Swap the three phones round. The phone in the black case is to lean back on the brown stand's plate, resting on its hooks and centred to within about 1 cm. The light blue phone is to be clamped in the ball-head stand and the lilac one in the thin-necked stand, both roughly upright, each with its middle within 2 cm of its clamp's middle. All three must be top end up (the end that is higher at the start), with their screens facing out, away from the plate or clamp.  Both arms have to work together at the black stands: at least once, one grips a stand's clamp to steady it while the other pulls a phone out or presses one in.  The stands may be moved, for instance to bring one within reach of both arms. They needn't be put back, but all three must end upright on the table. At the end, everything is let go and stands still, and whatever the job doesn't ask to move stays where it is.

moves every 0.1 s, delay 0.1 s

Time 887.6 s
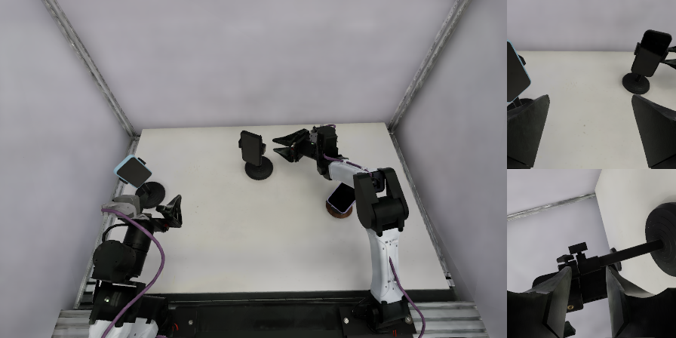C555 R516694410425524561509596473039 L436653337511493599599490488092

R503454477519502512540
R501449482520502512537
R501451486519503512514
R501457493517502510508
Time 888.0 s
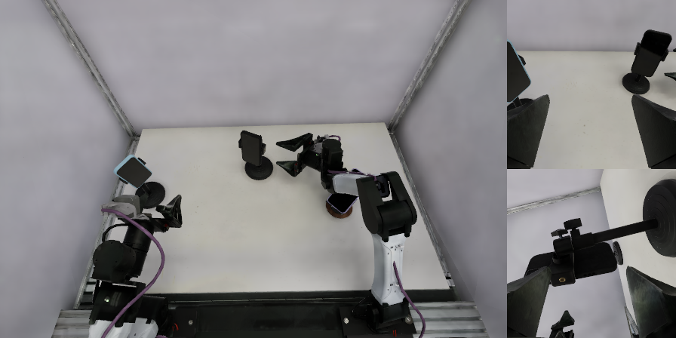C555 R518692400425516564502598479090 L436653337511493599599490488092

R500462495515502509500
R499464495514502508500
R499466493512502507500
R499467492512502507500
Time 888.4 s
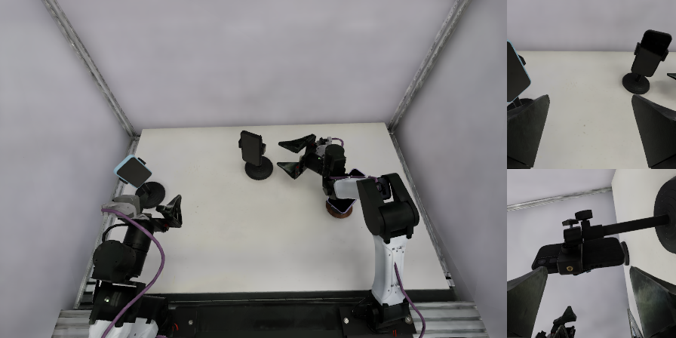C555 R519690398425510566499598483090 L436653337511493599599490488092

R498465493512502507500
R498465493513501508500
R498467495512501507500
R498469497511501506500
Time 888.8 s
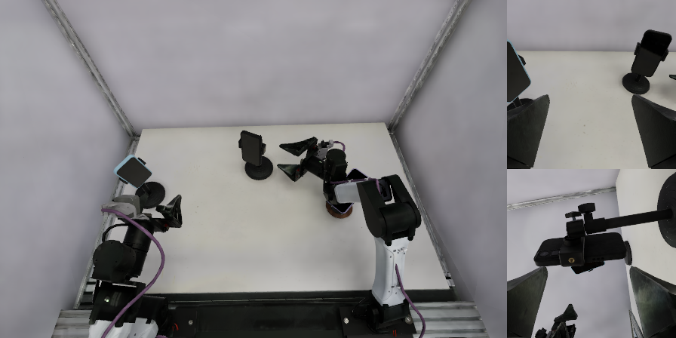C555 R519689396426507567496599485090 L436653337511493599599490488092

R498470499510501505500
R498470500509500505500
R498470500509500505500
R498471500509500505500
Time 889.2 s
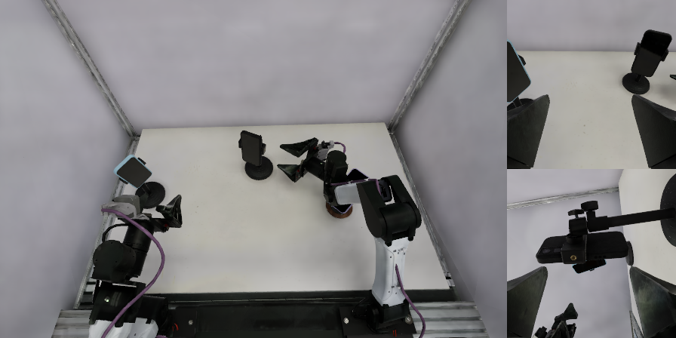C555 R520689395426506567495599487090 L436653337511493599599490488092

R498472500509500505500
R498472500509500505500
R498473500508500505500
R498473500508500504500
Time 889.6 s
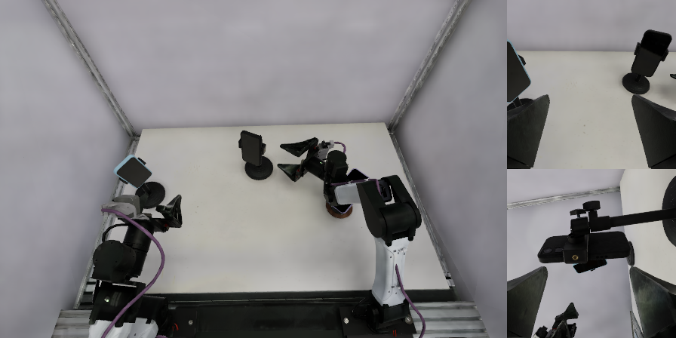C555 R520688395426505567495599487090 L436653337511493599599490488092

R498474500508500504500
R498474500508500504500
R498474500508500504500
R498475500508500504500
R498475500508500504500
R498476500508500504500
R498479500507500504500
